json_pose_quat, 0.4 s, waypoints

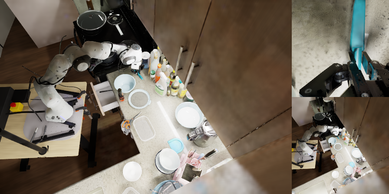R 631 331 14, 1 0 -100, 86 51 1, 19. Camera 629 -678 1432, 3 47 -88, 100 -7 0
{"arm": {"position": [0.631, 0.331, 0.014], "rotation": [0.003, 0.497, 0.868, 0.002], "gripper": 0.019}}

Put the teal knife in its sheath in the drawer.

{"arm": {"position": [0.621, 0.327, 0.077], "rotation": [0.003, 0.494, 0.870, 0.002], "gripper": 0.000}}
